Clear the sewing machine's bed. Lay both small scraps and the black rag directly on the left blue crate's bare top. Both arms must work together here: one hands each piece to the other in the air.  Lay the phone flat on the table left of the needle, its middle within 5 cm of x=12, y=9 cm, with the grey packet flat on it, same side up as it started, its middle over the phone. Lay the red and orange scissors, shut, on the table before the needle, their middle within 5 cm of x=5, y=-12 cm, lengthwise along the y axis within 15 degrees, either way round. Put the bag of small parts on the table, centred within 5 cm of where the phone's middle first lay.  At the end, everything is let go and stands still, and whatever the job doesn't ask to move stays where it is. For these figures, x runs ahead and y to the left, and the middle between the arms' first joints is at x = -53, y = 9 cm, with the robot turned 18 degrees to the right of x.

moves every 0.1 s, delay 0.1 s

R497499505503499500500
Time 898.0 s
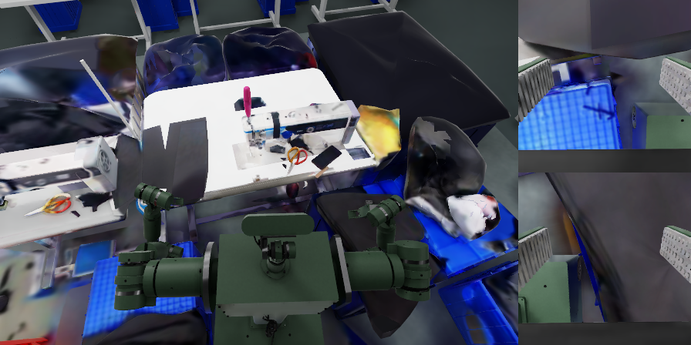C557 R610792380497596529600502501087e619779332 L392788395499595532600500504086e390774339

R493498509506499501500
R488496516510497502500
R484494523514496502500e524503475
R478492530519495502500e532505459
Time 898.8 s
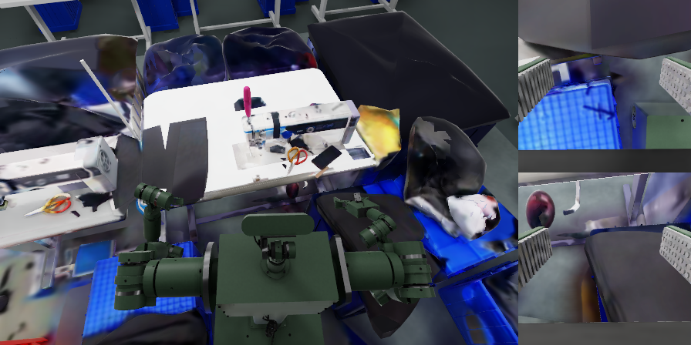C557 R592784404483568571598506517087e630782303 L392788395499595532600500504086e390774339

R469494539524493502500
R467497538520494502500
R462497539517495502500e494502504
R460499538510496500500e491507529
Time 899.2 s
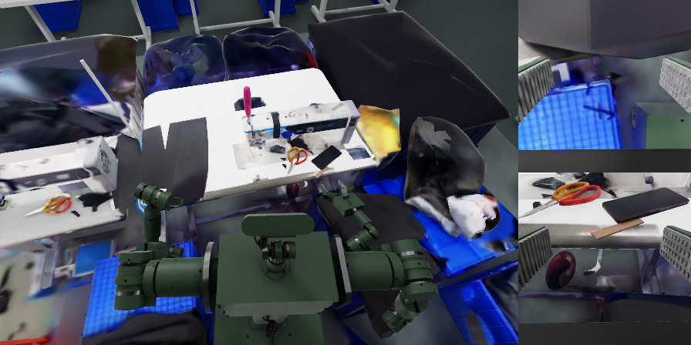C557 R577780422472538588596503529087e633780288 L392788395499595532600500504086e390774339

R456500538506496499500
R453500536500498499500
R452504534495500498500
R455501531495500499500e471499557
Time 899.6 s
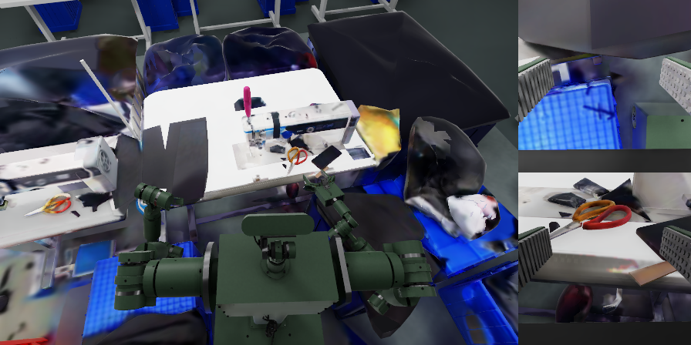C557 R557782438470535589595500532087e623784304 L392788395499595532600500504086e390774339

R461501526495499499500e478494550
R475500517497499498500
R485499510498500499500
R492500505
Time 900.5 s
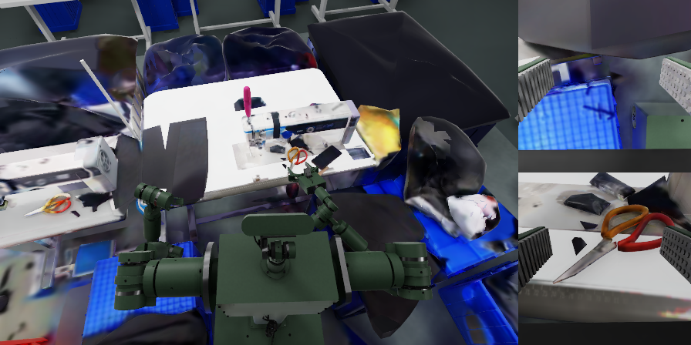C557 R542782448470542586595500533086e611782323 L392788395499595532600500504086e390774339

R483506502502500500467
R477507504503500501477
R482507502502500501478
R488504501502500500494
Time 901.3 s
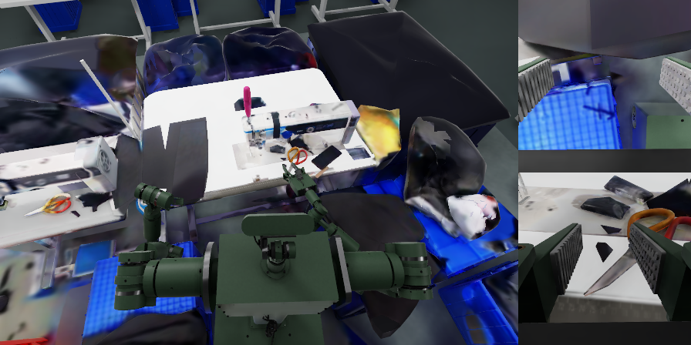C557 R532785449470537588595500533041e605783321 L392788395499595532600500504086e390774339

R497503504500500501487
R495505509500500501487
R494506512500500500474
R492507513500500500485
R493508511500500500479
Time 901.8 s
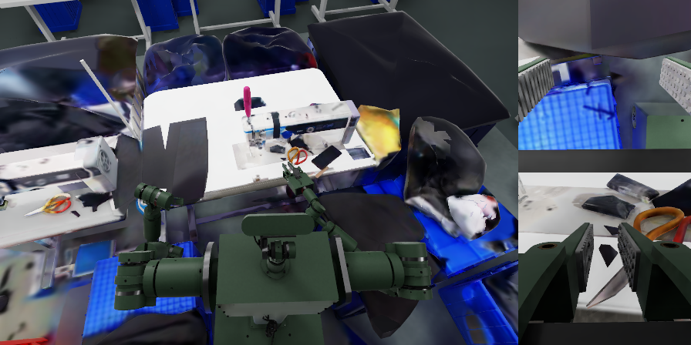C557 R529788453469537588594500533015e603782323 L392788395499595532600500504086e390774339

R494509509500500500492
R498509505
R500508501
R500506500
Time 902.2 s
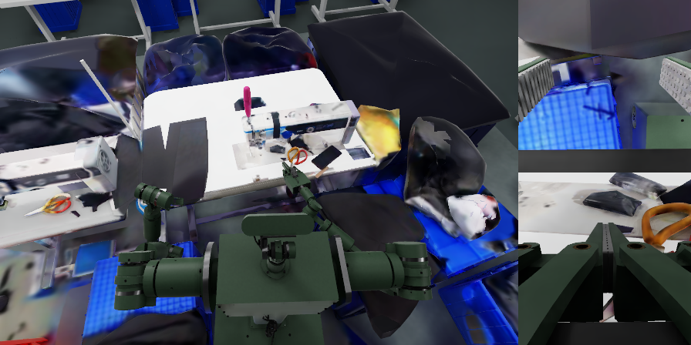C557 R527791456469537588594500533000e601782325 L392788395499595532600500504086e390774339

R500503500
R501502500
R501502500
R500502500
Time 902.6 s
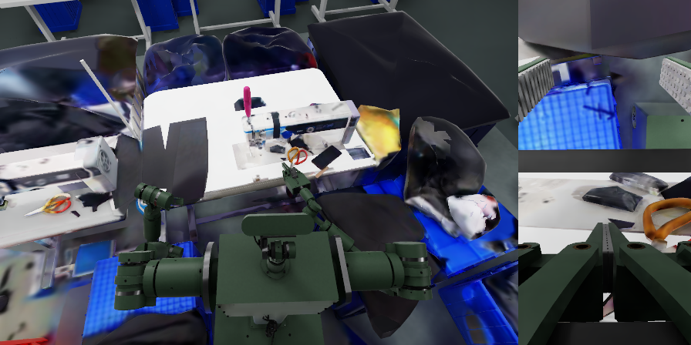C557 R527793456469537588594500533000e601782324 L392788395499595532600500504086e390774339

R500502500
hold
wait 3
R498502500499497500500
R496502501499494500500
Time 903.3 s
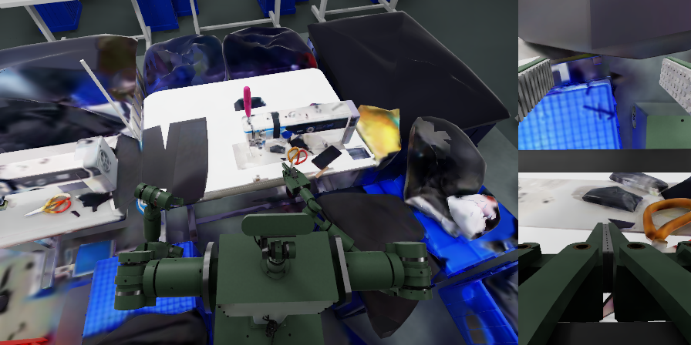C557 R527793456468537588594500534000e602782325 L392788395499595532600500504086e390774339

R493501502500490500500
R491502502500487499500
R492502503500487499500
R491501503500486500500
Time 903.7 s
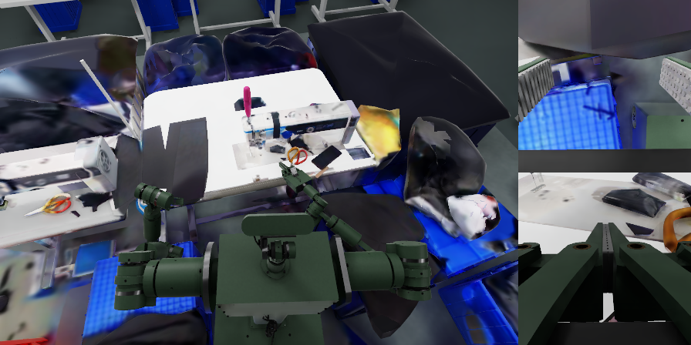C557 R523793456454537581587500549000e612779331 L392788395499595532600500504086e390774339

R492501503500486499500
R493501504500487499500
R495501503500490499500e530473529
R497501502500493499500e526473525
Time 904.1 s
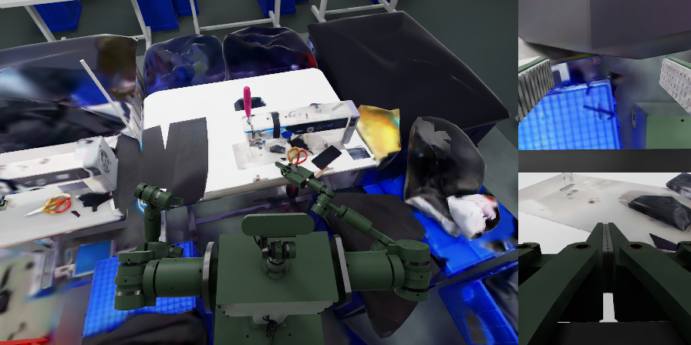C557 R518793457438536570575501566000e624771342 L392788395499595532600500504086e390774339

R500496503500497499514
R502493501500499500505
R504491497500504500512
R507491495500508500508
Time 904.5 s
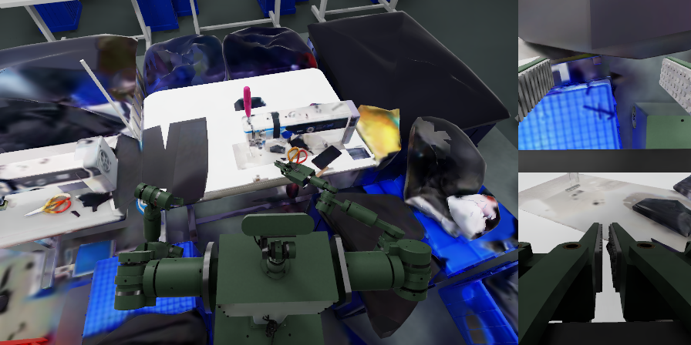C557 R519791458437538568573500568005e629765347 L392788395499595532600500504086e390774339

R507493492500509501523
R509495492500510500519
R506496493500508500520
R503496494500505501511
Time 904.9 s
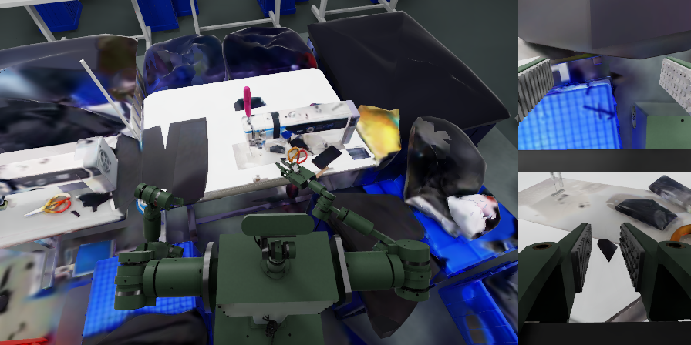C557 R523789455447538576582500557027e624772340 L392788395499595532600500504086e390774339

R501498497500502501507
hold
hold
hold
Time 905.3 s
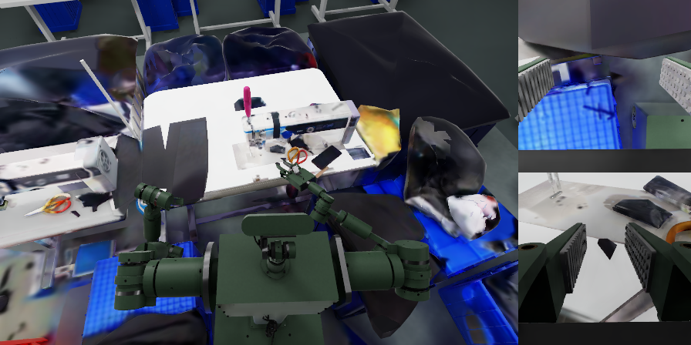C557 R523788454449537577584501555034e623774338 L392788395499595532600500504086e390774339

R498501505500499500496 L506499503500499496500
R497503509500498500500 L513498505499499492500
R497506510501498499495 L520497508498498488495
R497508509501498499495 L524496511498498485495
R498508504 L535494516498497478495
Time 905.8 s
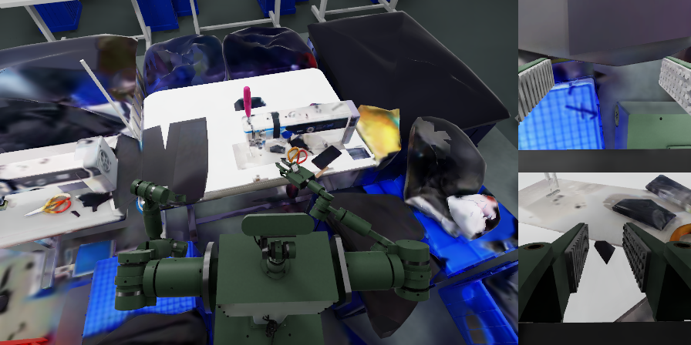C557 R522790457447537576582500557029e622773340 L399788398512595530599486507084e396772342

R500508501 L544493520497495472495
R500506500 L548492521497495470495
R500503500 L550491522497495469495
L550491522496495468495
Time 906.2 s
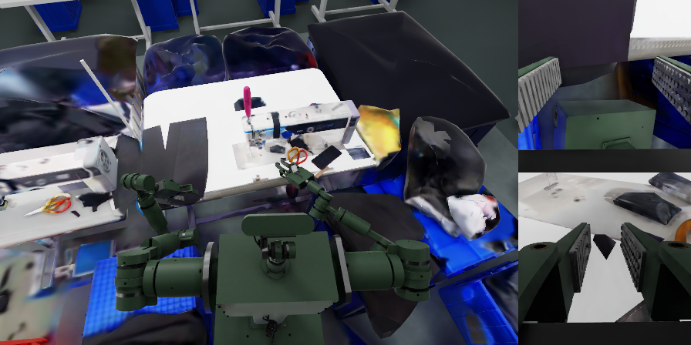C557 R521793458447537576582500558027e622773340 L418785407548583529583447514076e408769346

R500502500 L550491522496495468495
R500502500 L550491522496494468495
R500502500 L550491521496495468495
R500502500499500500495 L551492521496496469495
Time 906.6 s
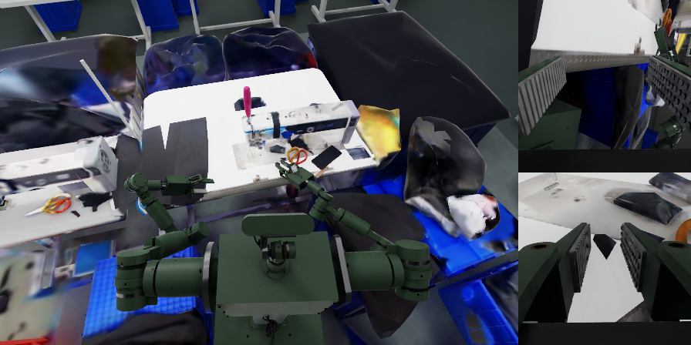C557 R521793458446537576582500558027e622773340 L440781418580551531546414522070e420767345

R500502500499500500495 L551493522496496470495
R500501500500500500495 L550495521497496476495
R500501500500500500495 L549496520498497482495
R501502500500500500495 L547498519499499489495
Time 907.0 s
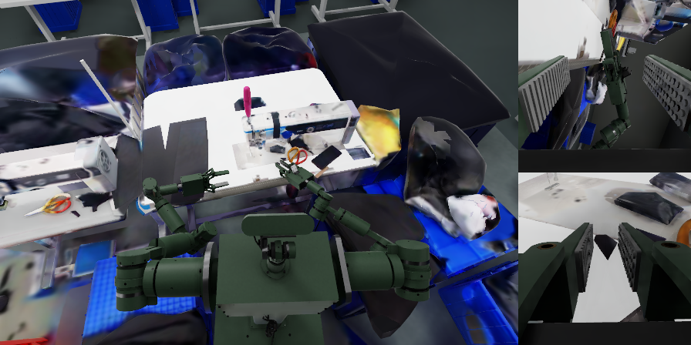C557 R521793458446537576582500558021e622773340 L462778428592517535508404528063e430766342

R501501500500500500495 L545500518499500495495e512498496
R500501500500500500495 L545501518500500498495e510498497
R500501500500500500495 L544503517500500500495
R500501500500500500495 L544502517500501500495
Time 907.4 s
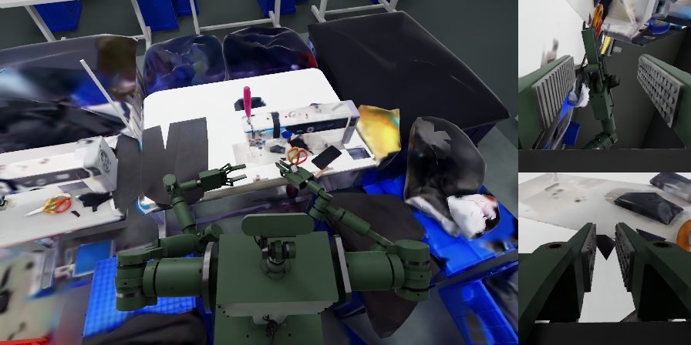C557 R521793458446537576582500558016e622773340 L482778438592511537500404528055e436764341

R500501500500500500495 L545501517500501500495
R500501500500500500495 L542500517500500500495
R501500500500500500495 L539500516500500500495e498498505
R501501500500500500508 L527500511500500500495e493503504
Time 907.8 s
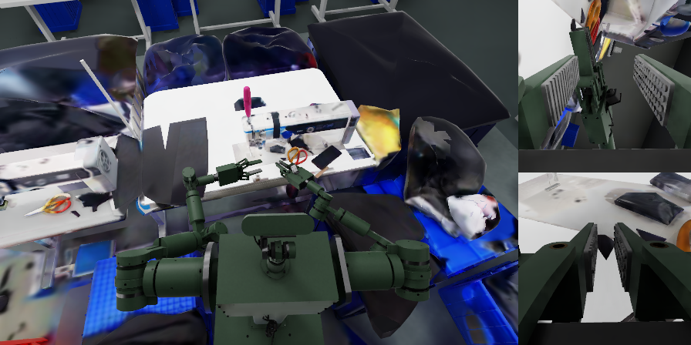C557 R521793458446536576582500558014e622773340 L500778446593510536500404529048e440760343

L516503505500501500495
R500495500 L508501503500501500495
R500489500 L502499500500500500495
R500484499 L500500500500500500495
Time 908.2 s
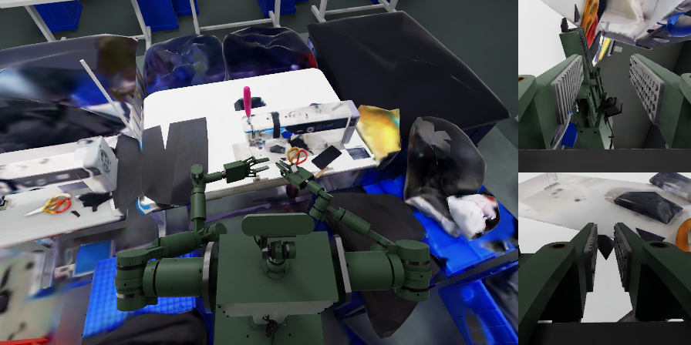C557 R521792458446537576582501558014e622773340 L507779449593511536500404528040e438760344

R500482497 L500501500500500500495e491508498
R501483495 L500500500500500500495e490509497
R502484493 L500502499500500500495
R502485492 L500499500500500500495
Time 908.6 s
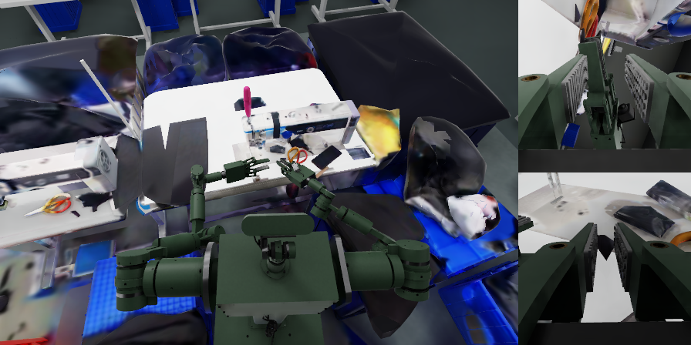C557 R522786456447537576582501557015e624772342 L507779449593511536500404529033e437762344

R503485492 L500499500500500500495
R503485492 L500500500500500500495
R503485492 L500500500500500500495e489509498
R502487493501500500495 L500500500500500500495e488509497
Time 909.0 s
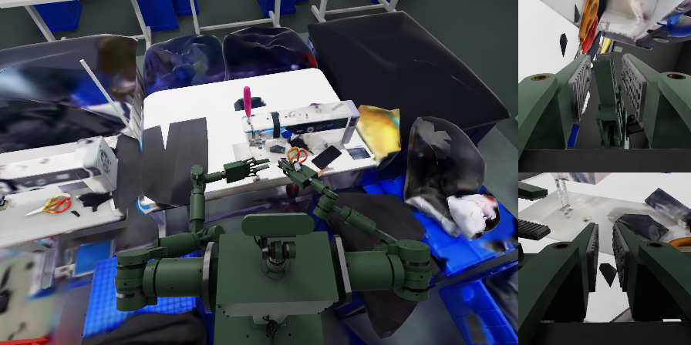C557 R523780452446537576582501558012e626771341 L507779449593510536500404528026e436762343

R502489494501500500495 L501502498500500500495
R500500500500500500495
R500500500500500500496 L500500500
R500496498
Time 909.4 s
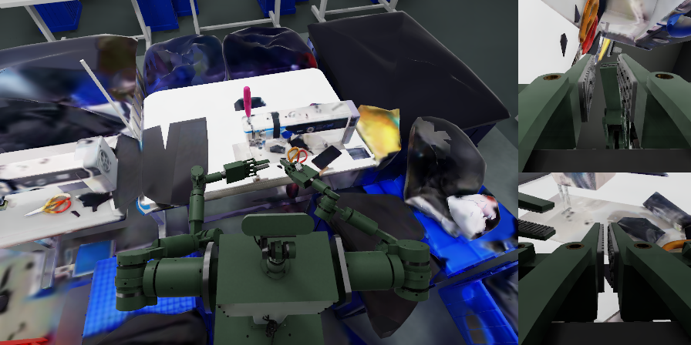C557 R524778451447538576582500557002e627771341 L507779449593510536500404528020e434764343

R500497500
hold
hold
R499498500501500500508
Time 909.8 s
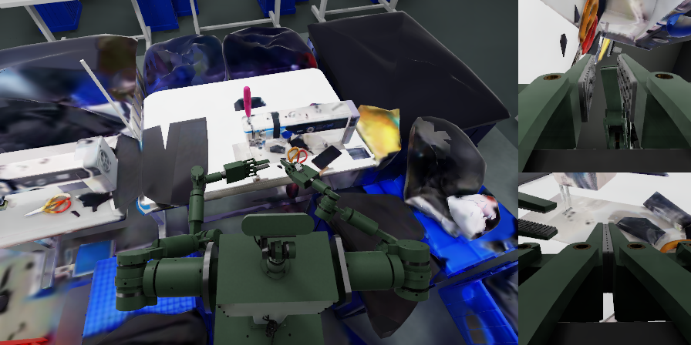C557 R524778450447538576582500557000e627771341 L507779449593510536500404528020e434765343

hold
hold
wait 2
R500502501500503500490
R500504502500507500500
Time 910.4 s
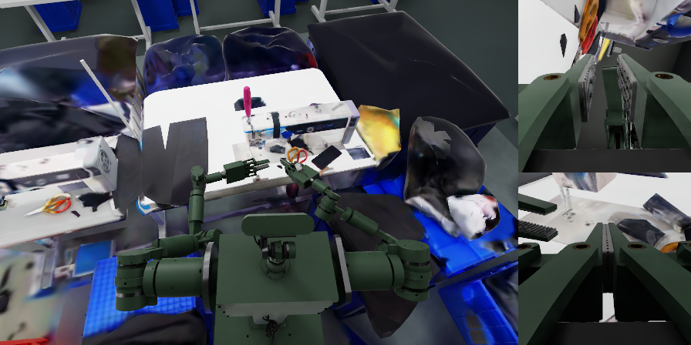C557 R524778450448537577582500557000e625772340 L507779449593510536499404528020e434765343

R498509503500514501500
R497512504500519501500
R494514503499521500500
R494514504500523500500
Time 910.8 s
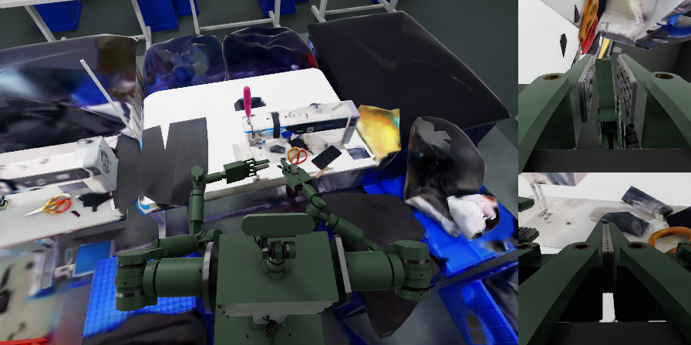C557 R525782453468537587594500535000e609777335 L507779449593510536499404528020e434765343

R493513504500522501500
R494513504500522501500
R496511504500519500500
R495510503500515500500
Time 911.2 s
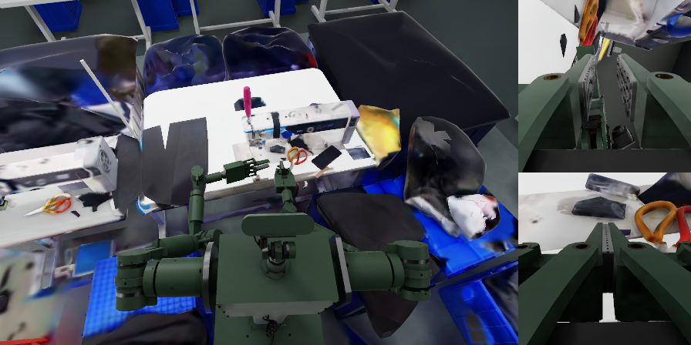C557 R524789455500537593600501500000e586775333 L507779449593510536499404528020e434765343

R496508502501508500500
R497506501
R500505500
R500502500
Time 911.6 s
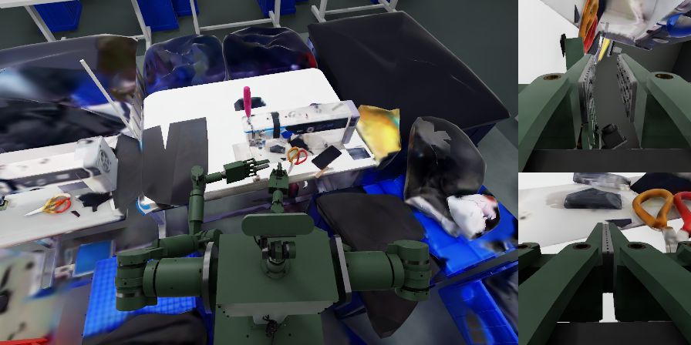C557 R522792455509537592599501490000e577771335 L507779449593510536499404528020e434765343

R500502500
hold
R500502500
R500502500
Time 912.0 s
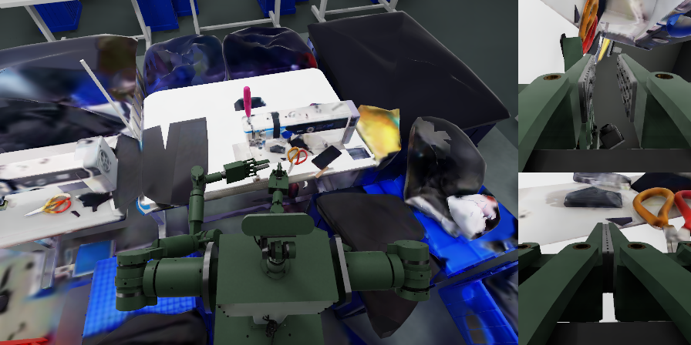C557 R522793456509537593599501490000e577771335 L507779449593510536499404528020e434765343

R500501500500496500500
R500501500500493500500e522508502
R500502500500487500500e536512500
R500501500500482500500
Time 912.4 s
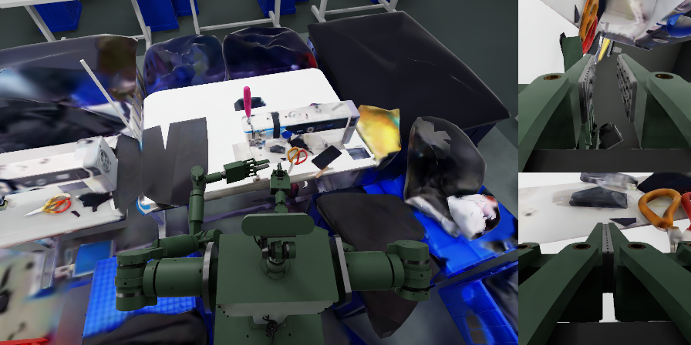C557 R521793456500536593600501499000e584773335 L507779449593510536499404528020e434765343

R502502500499481500500
R502503501500481499500
R503501501500484500500
R503501500500487500500
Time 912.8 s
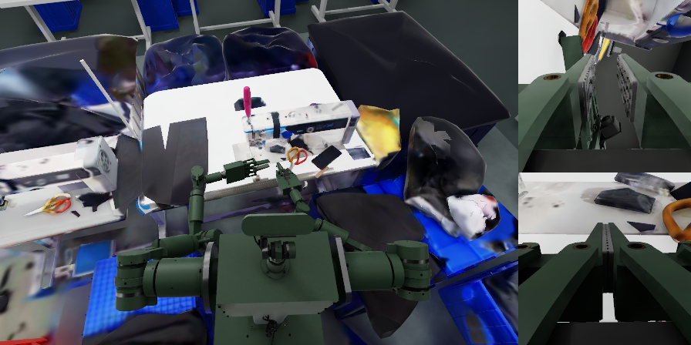C557 R520793456473536589596501528000e603777335 L507779449593510536499404528020e434765343

R502501500500491499500
R502502501500494499500
R501501501500489500500
R500501501500484500500
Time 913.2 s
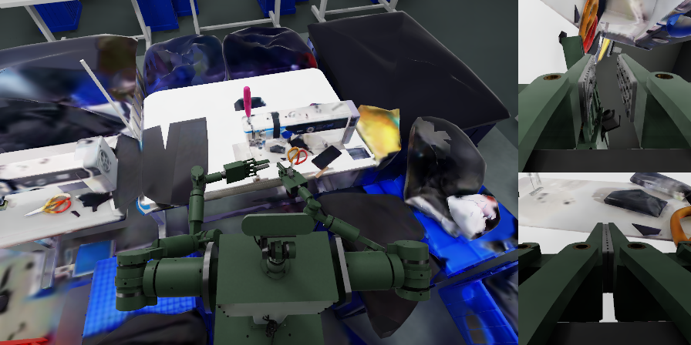C557 R521793456460536584590500543000e614775337 L507779449593510536499404528020e434765343

R502501502500484499500
R502501502500483499500
R503501502500488499500
R505501503500495499500
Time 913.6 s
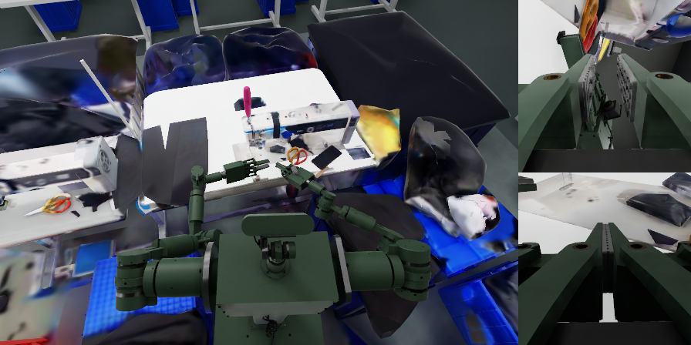C557 R520793456440536571577501564000e630766346 L507779449593510536499404528020e434765343

R501501501500491500500
R500501501500487499500
R503502502500485499500
R502500503501482499500
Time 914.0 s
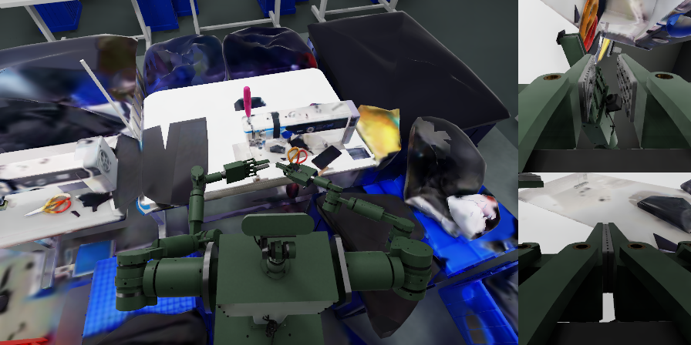C557 R519793455428536560564501576000e638754355 L507779449593510536499404528020e434765343

R504501505501482498500
R505498507501482498500
R504502504501486498500
R503502505501491498500
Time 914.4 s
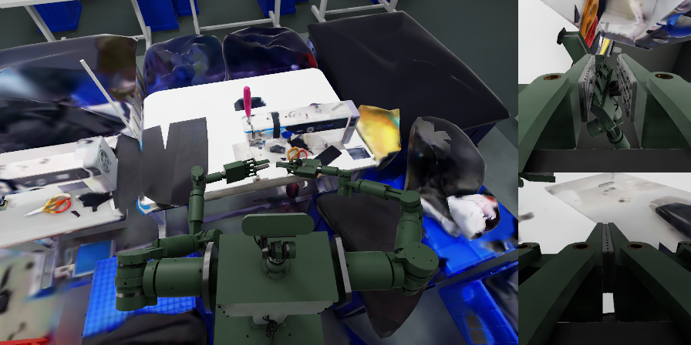C557 R520792456415536538541501591000e638731369 L507779449593510536499404528020e434765343

R500497500500497500514
R500493500500503500505
R500492498500513500508
R500494497500522500500
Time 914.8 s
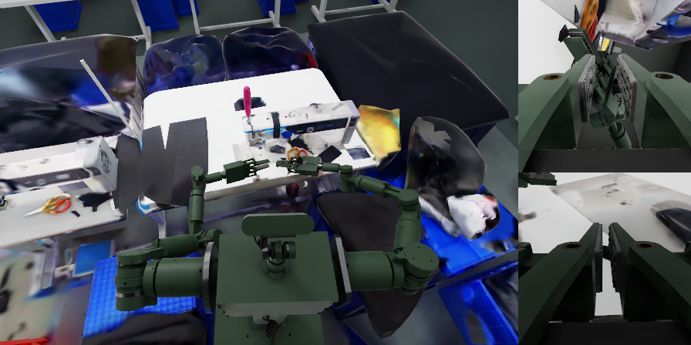C557 R520791457416537539542500591005e637734367 L507779449593510536499404528020e434765343

R498496492500525501509
R496497490499528501509
R498499492499530502514e457569461
R497498493499530502510e444551471
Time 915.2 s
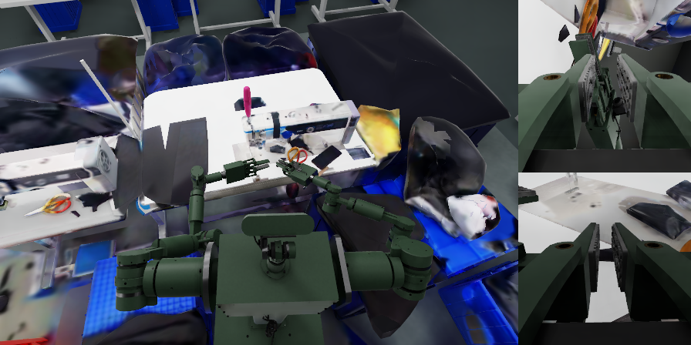C557 R521790456440537571576499565012e635758352 L507779449593510536499404528020e434765343

R496497493500530501514
R493498491500528502510
R494498492500526501513
R495498493500523501508
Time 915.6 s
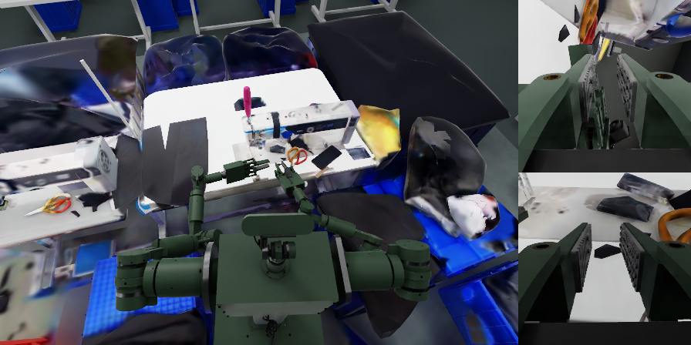C557 R521789454477537590597500524026e608773343 L507779449593510536499404528020e434765343

R495498496500515501508
R495498497500510500505
R498498499500505500500
R498498500
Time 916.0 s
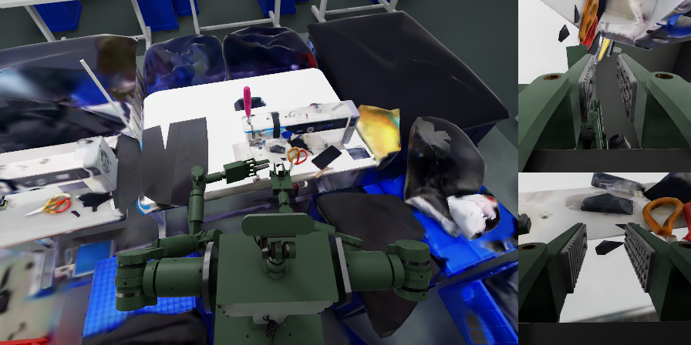C557 R520788452498537593600500502034e590772341 L507779449593510536499404528020e434765343

hold
hold
hold
R501502505500501500487
R501504509500502500487
